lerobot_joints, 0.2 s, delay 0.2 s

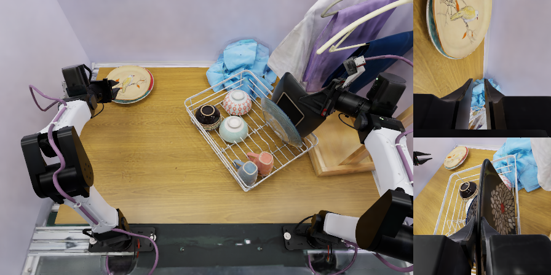R joints -17 73 56 -7 -59 5, 357 -258 263, 70 69 -20, 57 -70 -43, 7. L joints 15 101 70 -4 11 -83, 500 367 162, 81 1 -58, 58 2 81, 17. Camera -111 42 853, 49 -1 -87, -1 -100 0
{"right_j1.pos": -17.0, "right_j2.pos": 73.4, "right_j3.pos": 56.3, "right_j4.pos": -6.8, "right_j5.pos": -59.4, "right_j6.pos": 4.6, "right_grip.pos": 8, "left_j1.pos": 14.6, "left_j2.pos": 101.4, "left_j3.pos": 70.1, "left_j4.pos": -4.2, "left_j5.pos": 11.5, "left_j6.pos": -83.1, "left_grip.pos": 20}

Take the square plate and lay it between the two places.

{"right_j1.pos": -13.5, "right_j2.pos": 63.6, "right_j3.pos": 58.9, "right_j4.pos": -16.9, "right_j5.pos": -55.1, "right_j6.pos": -4.6, "right_grip.pos": 0, "left_j1.pos": 16.8, "left_j2.pos": 93.1, "left_j3.pos": 72.6, "left_j4.pos": -19.0, "left_j5.pos": 18.9, "left_j6.pos": -76.4, "left_grip.pos": 21}
